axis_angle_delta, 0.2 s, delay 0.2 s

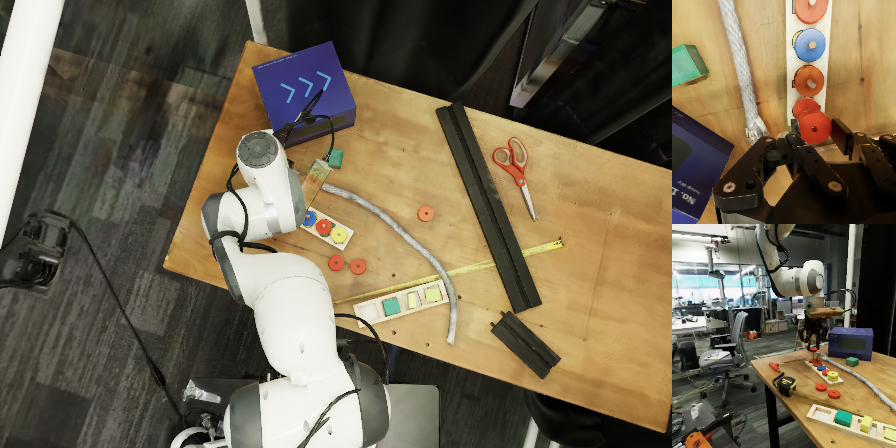R 616 135 80, 0 0 -100, -89 46 0, 35. Camera 332 -14 1374, 17 1 -99, 6 -100 0

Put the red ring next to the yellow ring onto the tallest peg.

position: -0.1 -0.1 -0.4; gripper: 2.0
